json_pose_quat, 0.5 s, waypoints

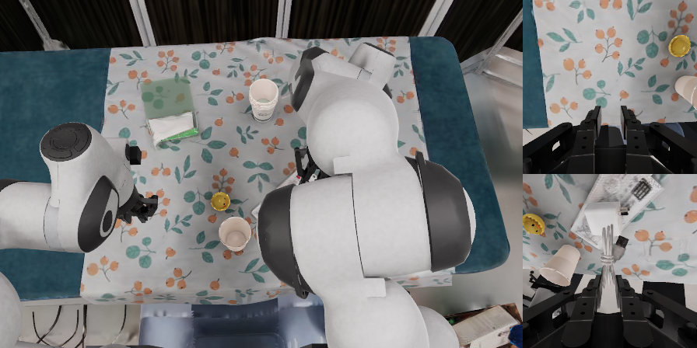R 392 -172 134, -55 34 -76, -20 -94 -27, 16. L 308 191 188, -2 -5 -100, 3 -100 5, 24. Camera 30 -48 1080, 38 -2 -92, -1 -100 2
{"right": {"position": [0.392, -0.172, 0.134], "rotation": [0.164, -0.938, 0.056, 0.301], "gripper": 0.016}, "left": {"position": [0.308, 0.191, 0.188], "rotation": [0.025, 1.000, 0.015, -0.009], "gripper": 0.024}}

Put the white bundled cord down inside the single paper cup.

{"right": {"position": [0.330, -0.046, 0.171], "rotation": [0.221, -0.792, 0.273, 0.500], "gripper": 0.000}, "left": {"gripper": 0.023}}
